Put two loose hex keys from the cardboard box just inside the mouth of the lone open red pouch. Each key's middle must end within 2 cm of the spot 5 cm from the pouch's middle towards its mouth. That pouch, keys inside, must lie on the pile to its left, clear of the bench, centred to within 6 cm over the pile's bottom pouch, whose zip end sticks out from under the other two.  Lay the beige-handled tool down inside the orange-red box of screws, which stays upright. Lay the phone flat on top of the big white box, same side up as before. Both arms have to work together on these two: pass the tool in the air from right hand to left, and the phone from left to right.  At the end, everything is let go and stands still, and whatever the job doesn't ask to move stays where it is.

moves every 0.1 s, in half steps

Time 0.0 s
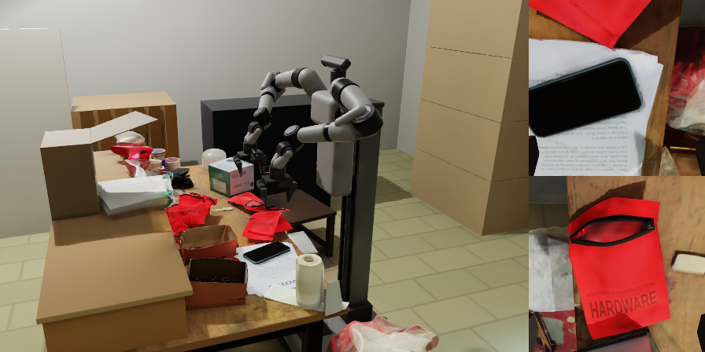C520 R486678742503600498407502463089e513591814 L513677660497600500594503534089e584591627

R487510499495518502495 L464488505509490493488
R477522498490536505495 L430476514521482484488
R476532501488546504491 L409470519525480484481
R484538502489544502494 L419474527529480481487
R480536501488544504491e492536499 L417474526527480480481
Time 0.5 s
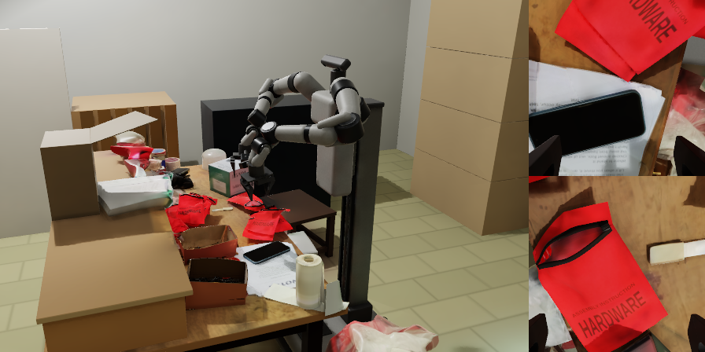C520 R479681741495599489401494491078e511599815 L498672662508598517587485547063e570597627

R482538502489544502494e494532498 L412470522526480482488
R474532501490544505491 L411468526526480482481
R471528497487544506494 L413468527526480482488
R483540504489544502491 L411466526525480484481e413488553
R481540505489544502495 L411464526525480484488e411476564
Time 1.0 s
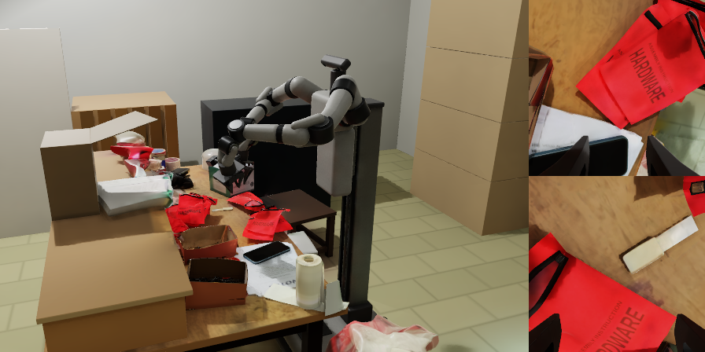C520 R471687741484597482406490531063e511609815 L475666666517589542570460559032e549601636

R477536498488544504491e501530496 L446472518516492493494
R475534499484542502494e487466482 L483486517
R487522499492526503500 L501494509
R460500504496528511495 L502496505e497476507
R451482488496522516494e463362396 L502496505e496472509
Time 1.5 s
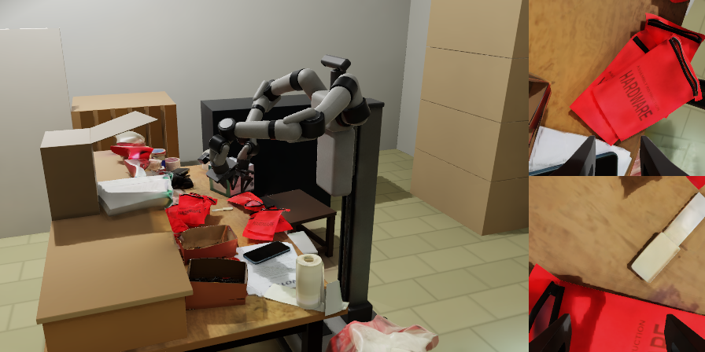C520 R471698741481596478419498559052e507599808 L469663669519585549566452557025e542597642

R444494496495532518500e464378375 L496494494
R432504504494542521495e470416377 L496496494
R430508492490544522495e474460394
R453524478488540515493
R478546485488540508500 Le494478510
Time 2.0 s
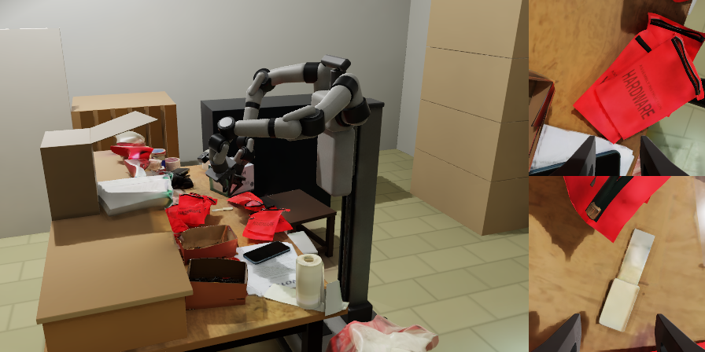C520 R459700740463591480445496583041e500583783 L468662668518586548567453558025e542595642

R489562500490542505494 Le494478510
R491566501490544505500 L496494499
R498542499495526502500 L497496503
R507520503500506500500
R509508505
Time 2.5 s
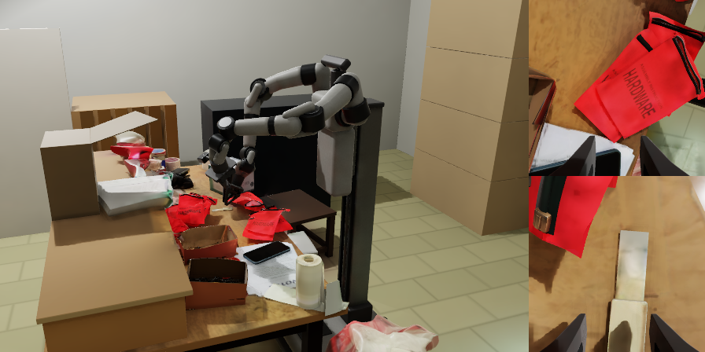C520 R457712739456588484469502595035e497592775 L469662668518586548567453558025e542593643

R504504506
R502504505
R502504505
R503504503
hold
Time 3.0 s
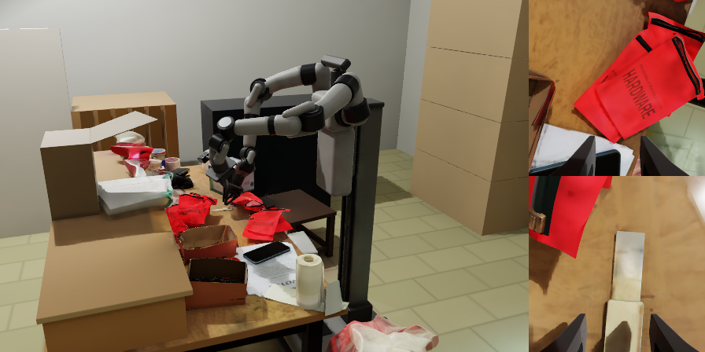C520 R457712740455588484469501595035e497592775 L469662668518586548567453558025e542592644

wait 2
R499504502
R497508503500498500500
R495508502
R497510503501498498500
R500512500501496498500
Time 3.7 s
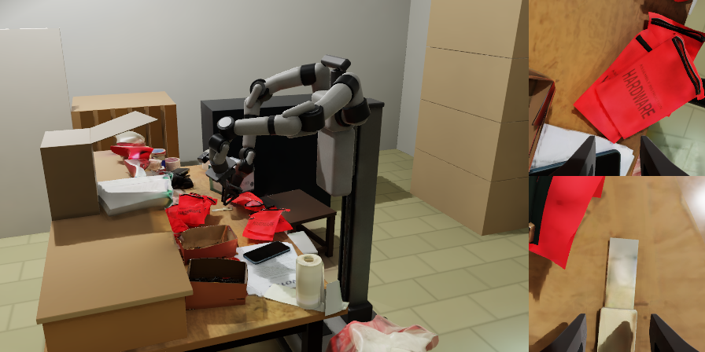C520 R456712741454588485469500595035e497593775 L469662668518586548567453558025e542592644

R500514500e499516515
R502516501499496497500e500518517
R503514503
R501512515
R501512509
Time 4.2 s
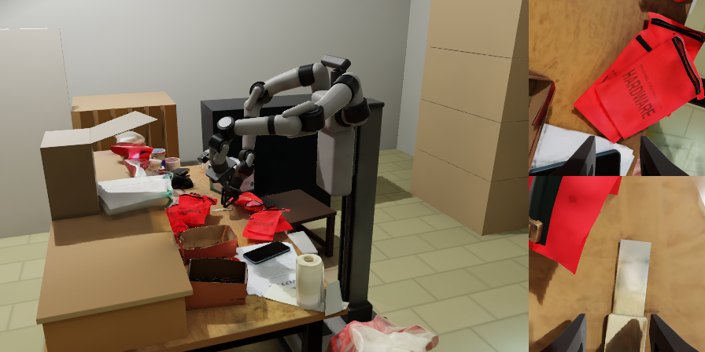C520 R455715739455588483466501594035e496596776 L469662668518586548567453558025e542592644

R500514504
R500512504
R501510503
R500512500
R501514498
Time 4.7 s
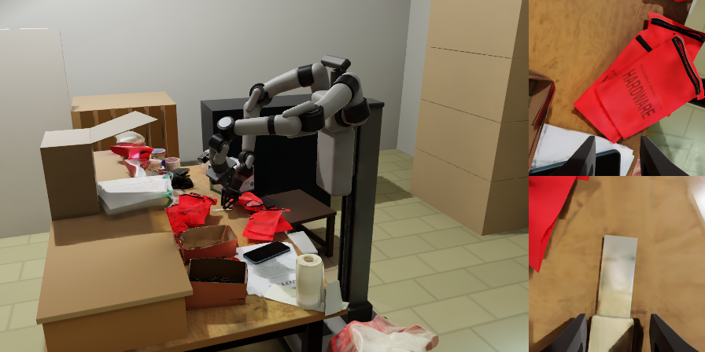C520 R455717741455588484467500594035e496598776 L469662668518586548567453558025e542592644

R501512496
R502510494
R500510496e501514509
R501512496e501516509
R504514501
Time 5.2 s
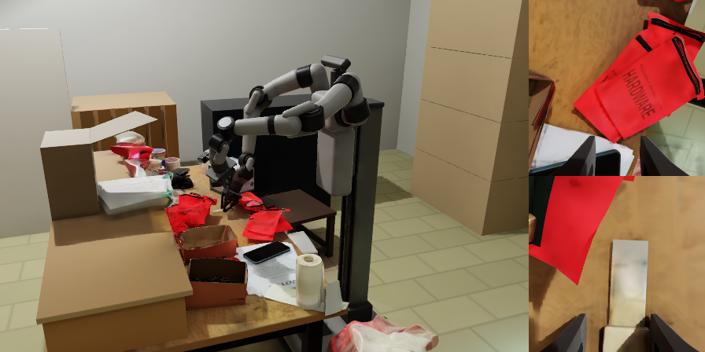C520 R455719738455587482465502594035e496601776 L469662668518586548567453558025e542592644

R503514514
R500500500500500500500
hold
R501500503
R503498503
R502500505
R502502505501500498466
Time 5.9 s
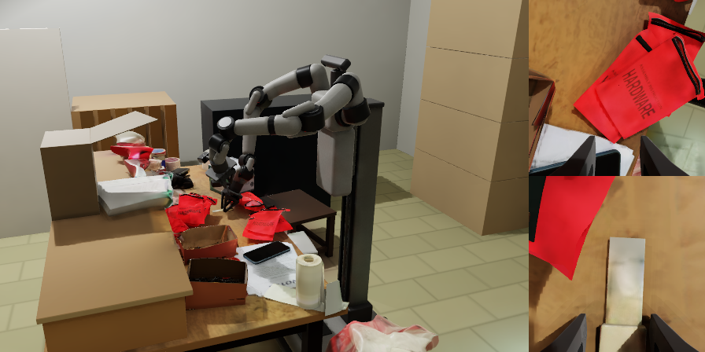C520 R455719739454587482465501594029e496601776 L469662668518586548567453558025e542592644

R503502503501502498466
R503502503501502498477
R505502504501500498477
R502500501500500500477
hold
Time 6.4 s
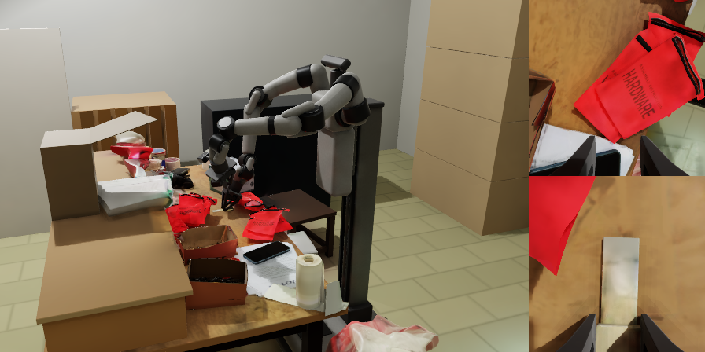C520 R455719740454587483466500594024e496600776 L469662668518586548567453558025e542592644

hold
hold
hold
R504458501498492499490
R505416504498484499490
R493404502499474502490
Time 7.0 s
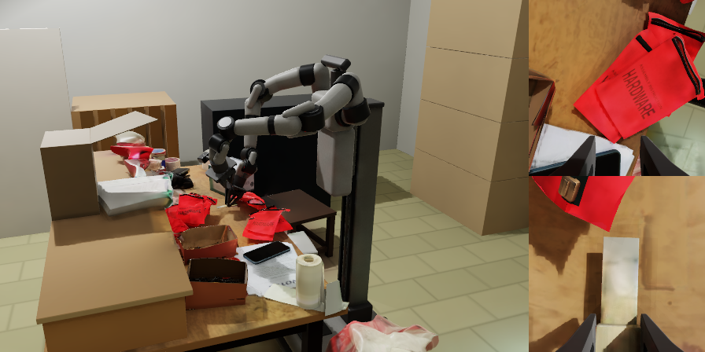C520 R460713738459589479460503592024e497594777 L469662668518586548567453558025e542592644

R480414501502468507490e521440551
R493440491500460506490e520464548
R499460491500456504490
R503472493503450503490
R498466484502448507490
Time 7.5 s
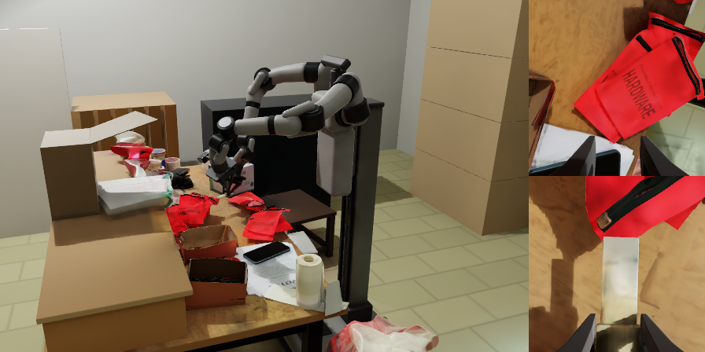C520 R459700737465587466429500571024e501582784 L469662668518586548567453558025e542592644

R492460477499448508490e514482525
R493464478500448506490e513488533
R493468484500452506490
R501476492504452506490
R495468481502452511490
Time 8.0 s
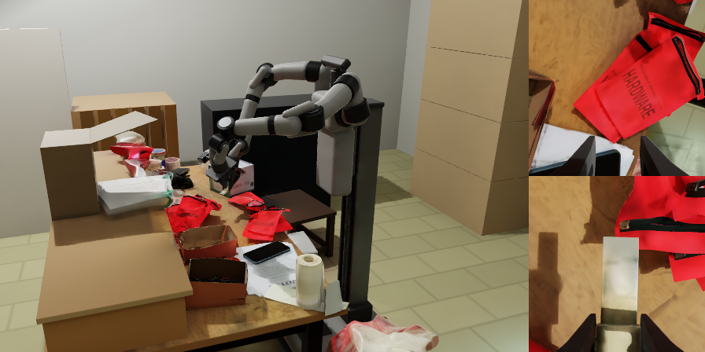C520 R460693732481586453405496531024e503578787 L469662668518586548567453558025e542592644

R490462470498452516490e508496518
R497466463498452516490e504504523
R498470471498458516490
R510484474497460518490
R505474455493462523490
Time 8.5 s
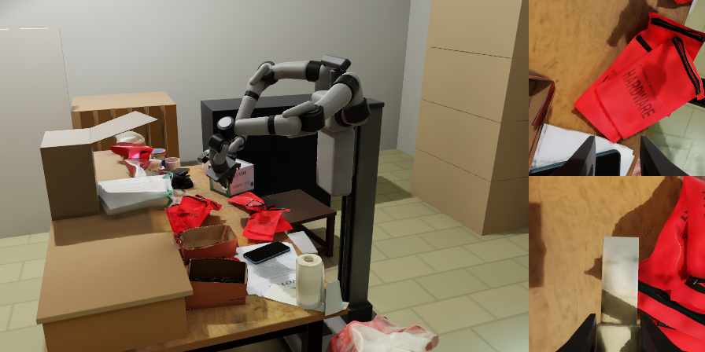C520 R460684722490582444403479488024e504577788 L469662668518586548567453558025e542592644

R503472441490466531490
R498470433488470538490e493510497
R503472426484472541490e490518498
R507474419482476542490
R513486428484478541490
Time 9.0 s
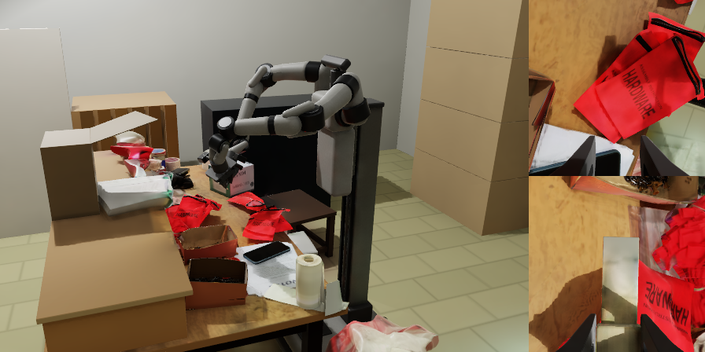C520 R460677707479570432420448471024e502578785 L469662668518586548567453558025e542592644

R515478416482476542490
R516474414482474542490e482538485
R510476418481476544490e482546491
R510478423480478542490
R510486429484478543490
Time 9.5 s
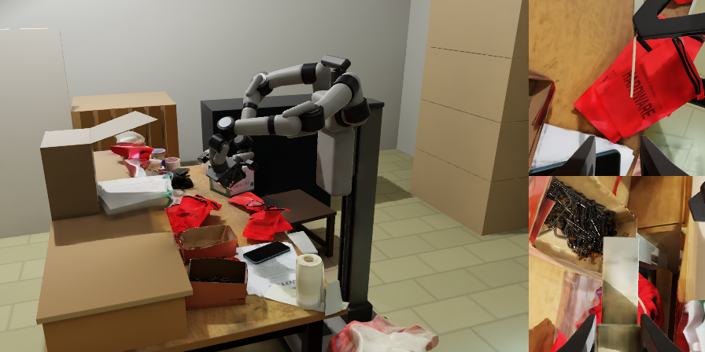C520 R464671686474548416453418467024e498587779 L469662668518586548567453558025e542592644

R502486451490488526490
R500500489496498505490
R498510510
R492498505
R492498503
R492498503
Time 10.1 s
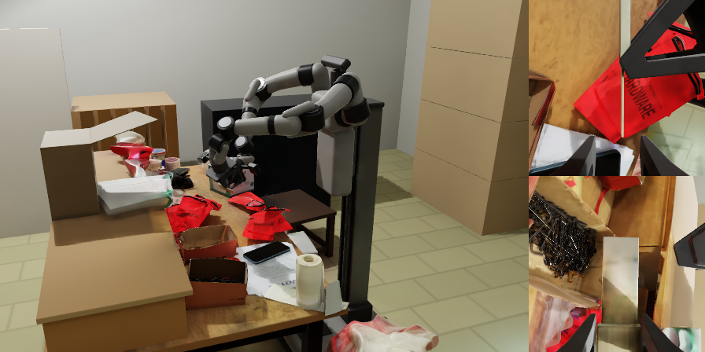C520 R466670679475541413465412468024e496592779 L469662668518586548567453558025e542592644

R493498502
R495498502
R496498500
hold
hold
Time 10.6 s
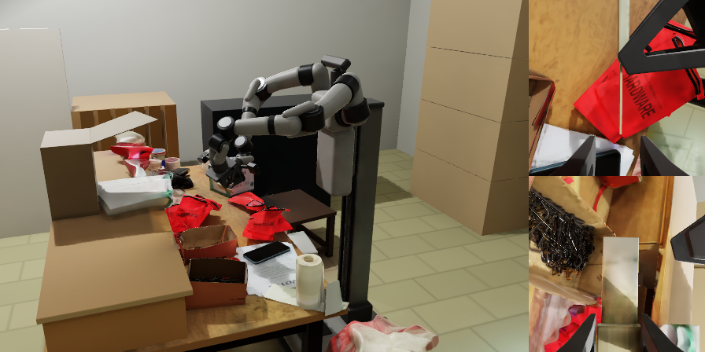C520 R465670679474541413465412469024e496592779 L469662668518586548567453558025e542592644

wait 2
L505518510
L510532519
L514536520
L513526516
L508520512
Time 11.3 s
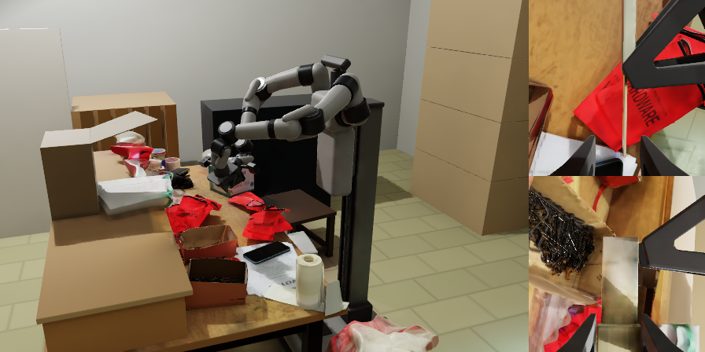C520 R465670679474541413465412469024e496592779 L469667670517586548567454558025e542595643

L508518514
L511520517
L510518512
L509516510e499500504
L508514507e499500504
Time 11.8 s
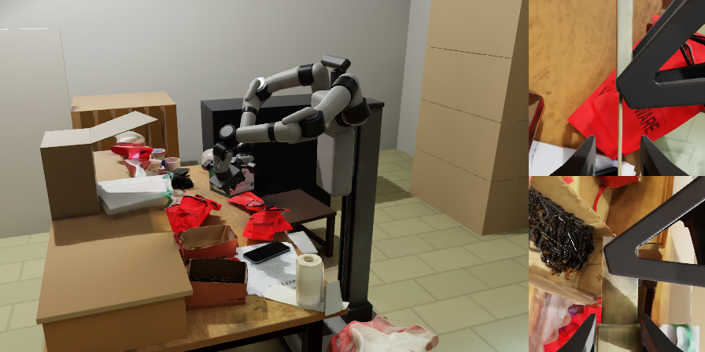C520 R465669679474541413465412469024e496592779 L472672673519586548567453558025e542597643

L505512508
L500506506
L502506507
L502504505501500498475
L502504505501500498475
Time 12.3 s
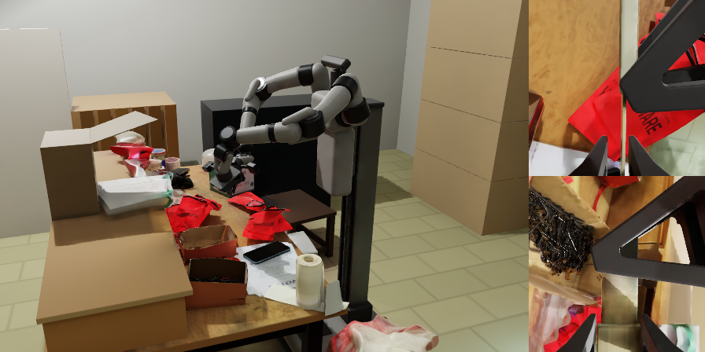C520 R464669679474541413465412469024e496592779 L471673673518586548567454558007e542597643

L502502505501500498488
L502502505
L502502505
L502502505
L502502505
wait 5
R502500501500500500523
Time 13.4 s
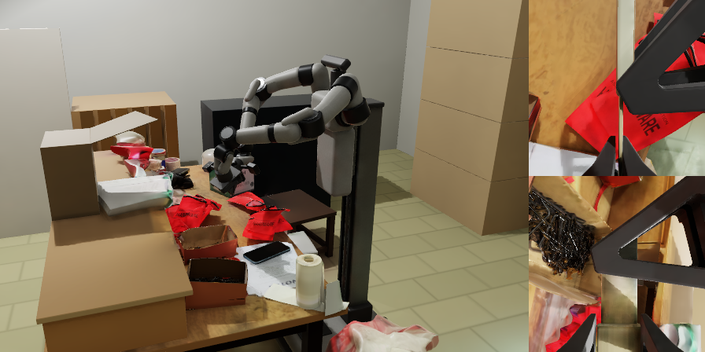C520 R465670679474541413464412469024e496593779 L472673674518586548566453559002e542597643

R502500501500500500523
R500502500500500500519
L500498496
L500498494
L500498496
L499498497
R497492529
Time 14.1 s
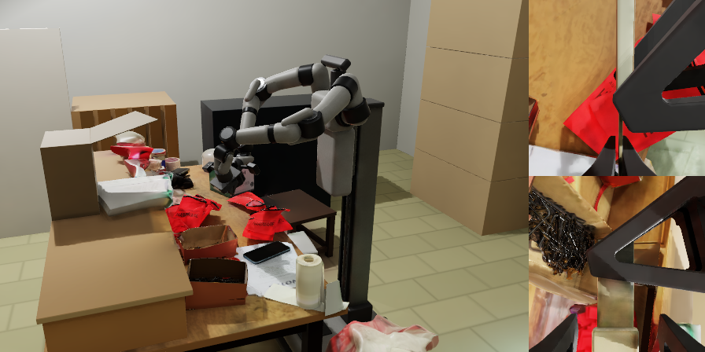C520 R465670679474541413464412469044e496593779 L472673674519586548566453558002e541598643

R490484558501500498500
R488482577e524484571
R483478566507502494506e524486571 L505494470
R488486560512502485506 L512490440
R494498560513500482500 L515486422497498501498
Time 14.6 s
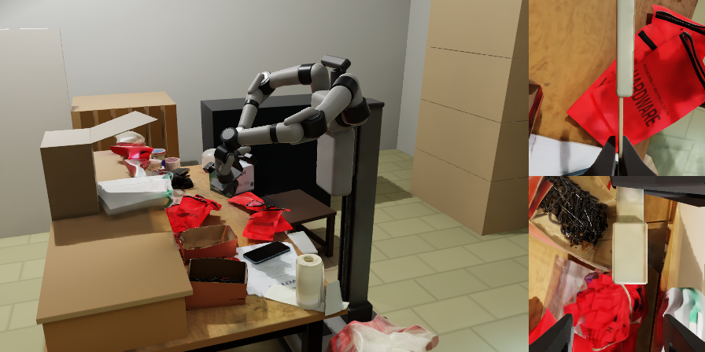C520 R462667695477548415459416464049e501588793 L473672668519585549567453557002e544596641

R495496535508500490500 L507490447
R489490530510500491507e516492530 L506498451492496503498
R489492539515500482507e519490535 L504502444489494506498
R490490548514500480500 L505502425486492509498
R490498554517502479506 L503502420483490511498
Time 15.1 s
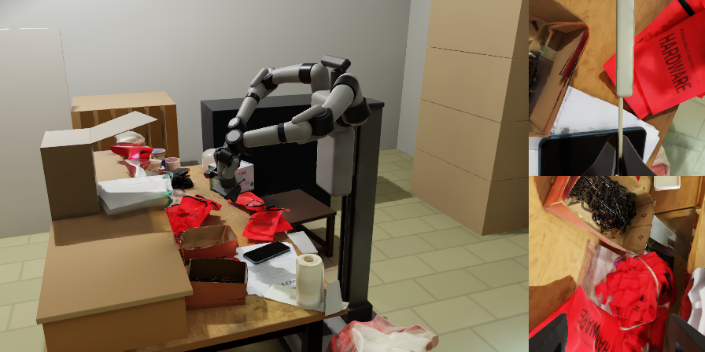C520 R460665705485560421448427455057e505584799 L475672652512590542564460566003e549594638

R488490549516500480506 L500504427481490510498
R480482546515502484500 L500504434481488510498
R480484548515502482507 L500506432480488512498
R486490548516500480507 L502506428480488512498
R484488547515500482500 L502508428481488510498
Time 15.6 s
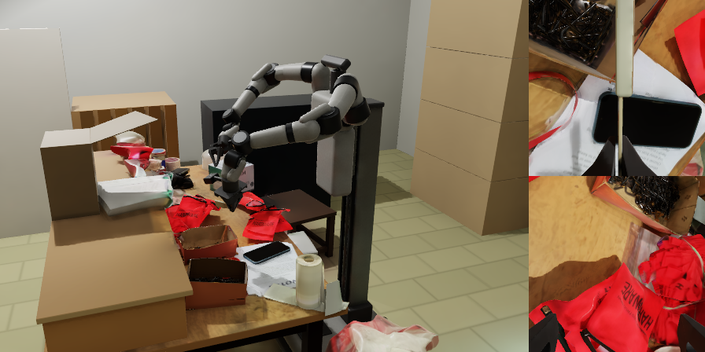C520 R458663715496571430438443446066e508580802 L475673635500596528560477577003e554592635

R486486548515500482507 L503512430481488510498
R487486546516500480506 L501512430481488510498
R485486546515500482500 L504510429483488511498
R487486546515500482507 L502510428483486511498
R488486547516500480507 L503510424481486510498
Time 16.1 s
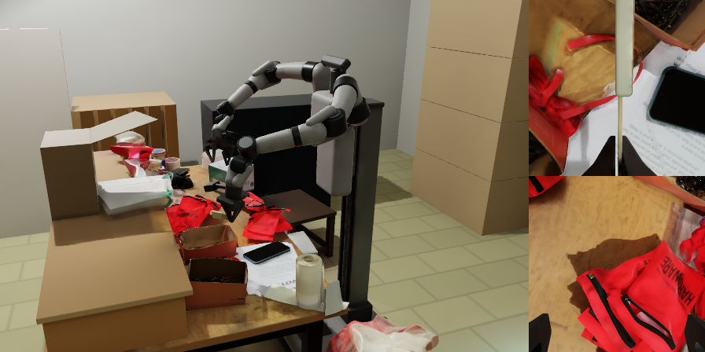C520 R455661727509581442430463438075e510577803 L475675617489599512553496585003e558593632

R487486546515500482500 L503510426481486510498
R485486546515500482507 L503510424481486510498
R487488544514500480506 L504510422481488510498
R488488543514500480500 L505512425481488510498
R491490539514498480507 L505512425481486510498
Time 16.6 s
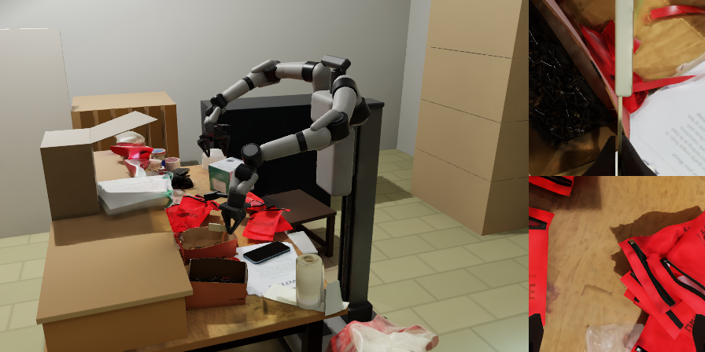C520 R451657741524586455425487435085e509577802 L476677597479597492541516590003e560597631

R493490540516498480507 L505512425481486510498
R491492539515500482500 L505512427481488510498
R496498522509500488500 L504522429482488508498
R499500504 L501532430484488509498
R503502497 L499532452489492506498
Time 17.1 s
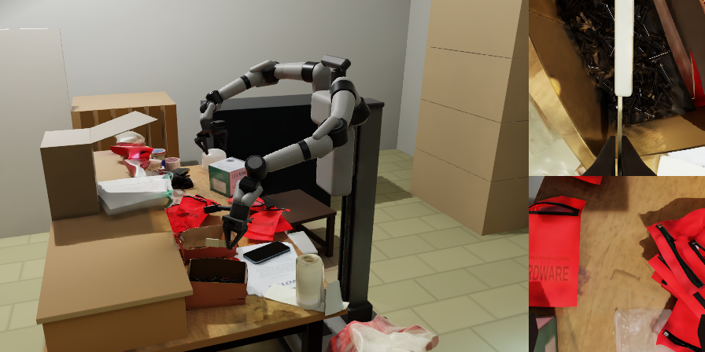C520 R449655747532587462425499434089e508577800 L477680579473593474529533590003e559601630

R501502498 L494550476494496504498
L490560481495498502498
L494564487497498501498
L497562497
L492548499
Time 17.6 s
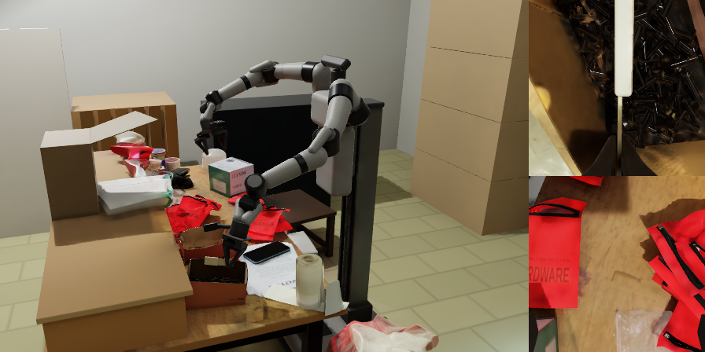C520 R449655747533587462425500434089e507577800 L476693573472591470526537589003e553610634

L491538501
L493532506
L495526507
L497522503
L497518501
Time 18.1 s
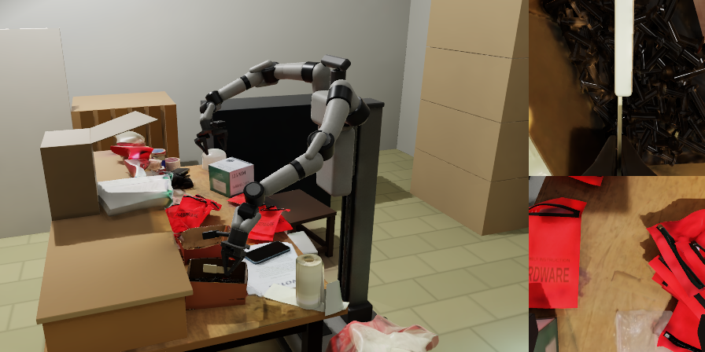C520 R449655747533587462425500434089e507577800 L475699572472591469526538589003e550614636

L498518506
L497518507
L498516506
L499516504
L499514504
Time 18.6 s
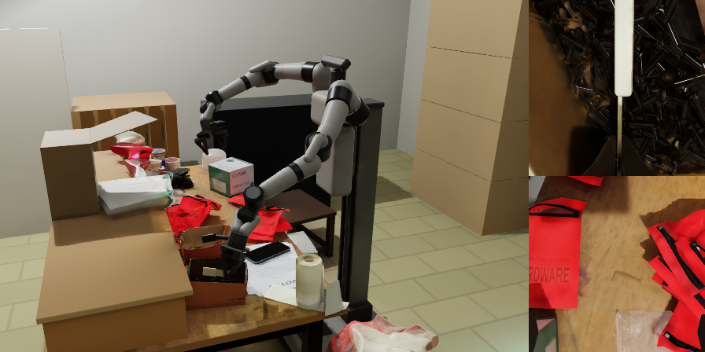C520 R449655747533587462425500434089e507577800 L475701572472591469526538589003e548616638

L500512506
L500508506
L499506504
L499504504
L500504504e505508498
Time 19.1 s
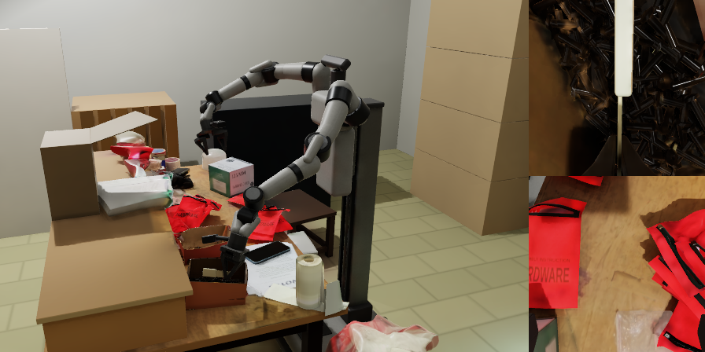C520 R449655747533587462425500434089e507577800 L475703572472591470526538589003e547617638

L500504504e508508497
hold
L501498496
L499496497
hold
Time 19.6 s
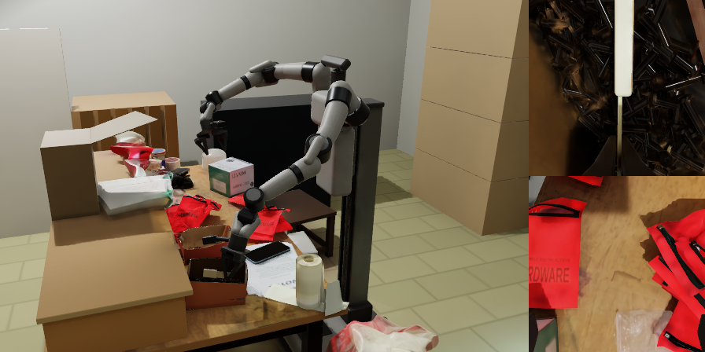C520 R449655747533587462425500434089e507577800 L475703573472591470526537589003e548618638

hold
hold
hold
hold
hold
L500506500
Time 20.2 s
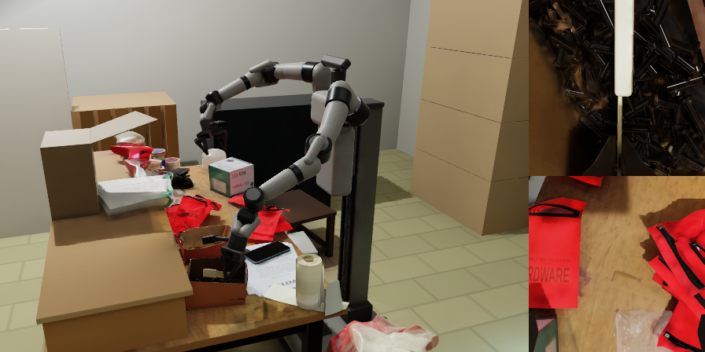C520 R449655747533587462425500434089e507577800 L475703572472591470526537589003e548618638

L500510500
L497514501
L500516506
L502518505
L499516502
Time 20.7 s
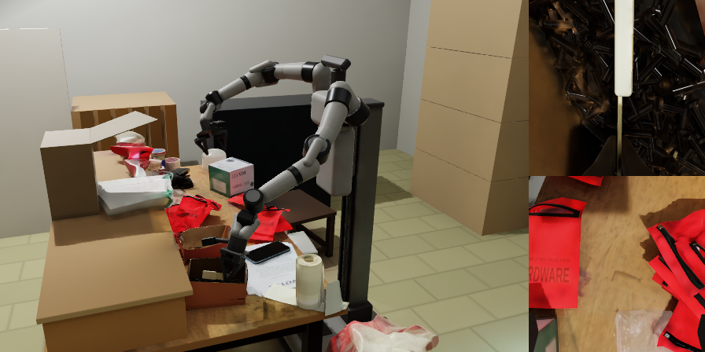C520 R449655747533587462425500434089e507577800 L474704572472591469526538589003e546619639

L499518504
L499516508
L499516508
L501516503
L501518503
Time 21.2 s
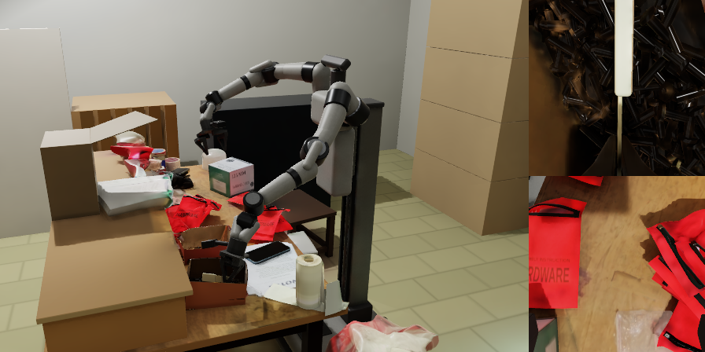C520 R449655747533587462425500434089e507577800 L474706571472591469525538589003e545621641

L500518506
L499520508
L500518506
L499520508
L496516509
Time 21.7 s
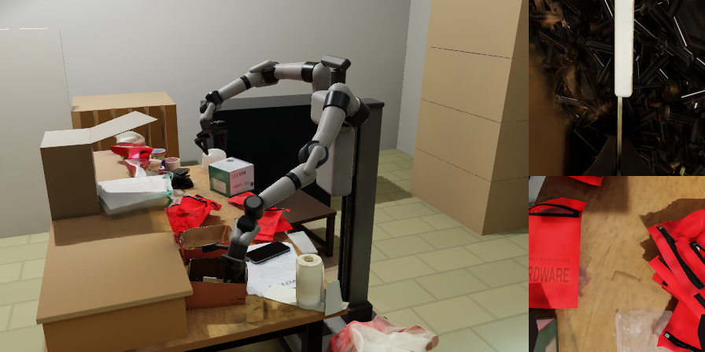C520 R449655747533587462425500434089e507577800 L475709570473591469525538589003e544624642

L498520512
L500500500500500500498
L500500500
hold
hold
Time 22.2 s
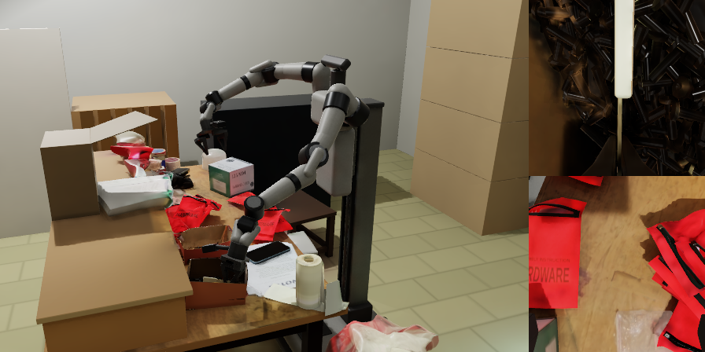C520 R449655747533587462425500434089e507577800 L475709569473591468524538589003e544625642

L497504507500502500518
L495504507500502500518
L498500499500500500513
hold
L500504504
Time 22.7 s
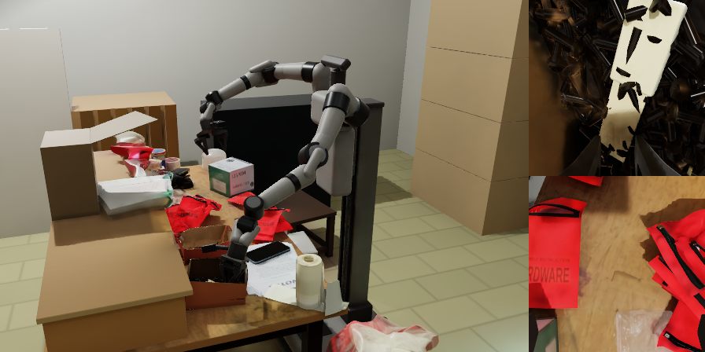C520 R449655747533587462425500434089e507577800 L475709570473591469525538589019e544626642

L499502504
hold
hold
hold
hold
hold
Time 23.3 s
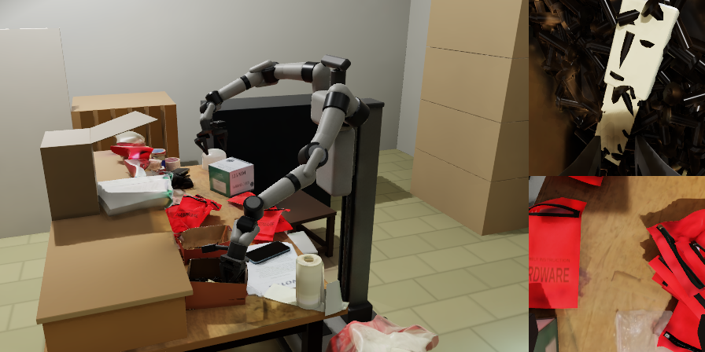C520 R449655747533587462425500434089e507577800 L474709570473591469525538589019e544626642

R502512473503482508489
R503524448509462514489
R506530423511450517483
R507530421511452517490
R504532429511454517484
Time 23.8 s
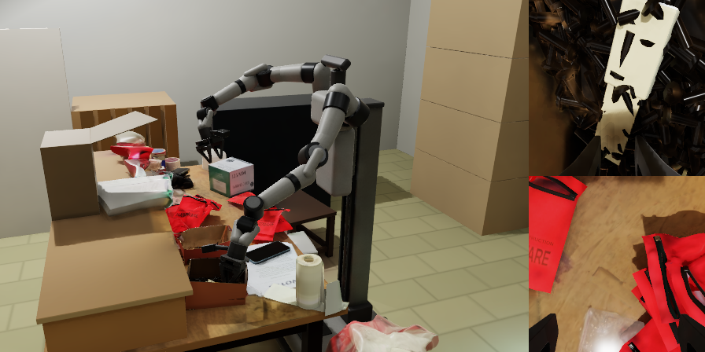C520 R450662734531593482449500414064e501581790 L475709570473591469525538589019e544626642

R503532430511454517489
R505530427511454517483
R505530425509452516490
R505530425509452516484
R507532426511452517489
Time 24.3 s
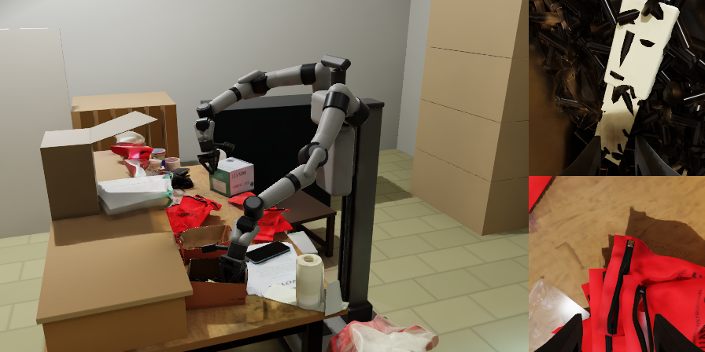C520 R449669718519598504487507401036e495586774 L475709570473591469525538589019e544626642

R507534426511454515483
R507534426509454514490
R507544432509456514485e493542435
R511554433508458512490e495548434
R511572442509462510493
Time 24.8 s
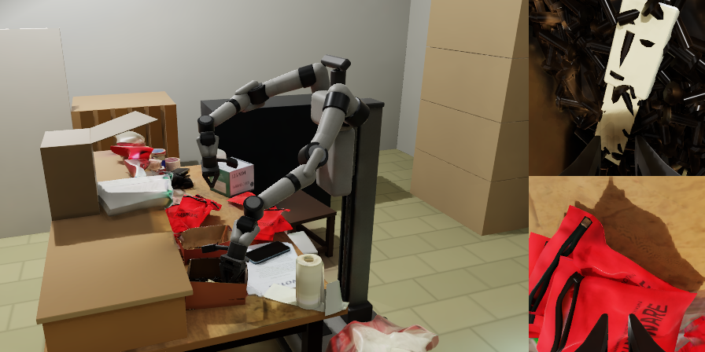C520 R448679702500598518521518404011e493595756 L475709570473591469525538589019e544626642

R512584447507466509500
R512592447506470507500
R513598449507472505500
R517564466502482501500
R525526480500492496500
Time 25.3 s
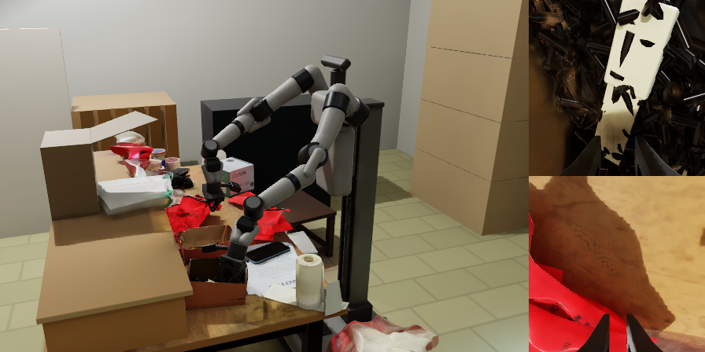C520 R449699693490597523538525411009e497607739 L475709570473591469525538589019e544626642

R509502493
R497494497
R499498504
hold
hold
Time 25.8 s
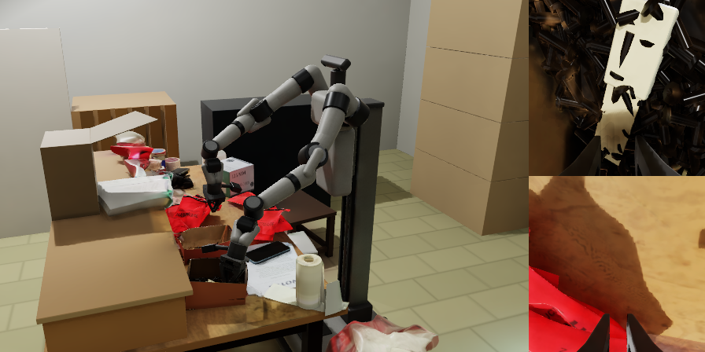C520 R450700693491597523539525411009e497608738 L475709570473591469525538589019e544626642

R501496498
hold
hold
hold
hold
R502504501497498503500
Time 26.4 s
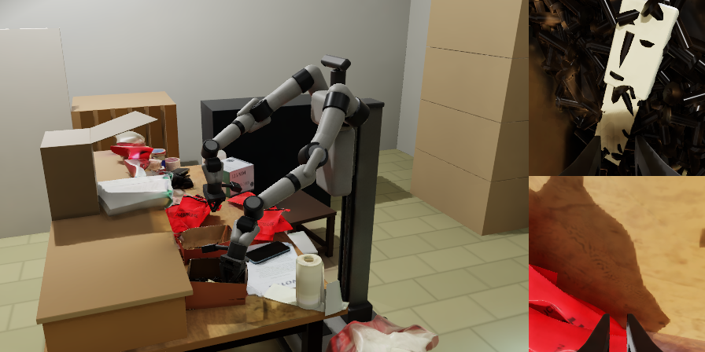C520 R451699692490597522540524412009e497608739 L475709570473591469525538589019e544626642

R500506504495498507500
R494506510496500509500
R488504515498502510500
R491506512496502509500
R495506507495500509500
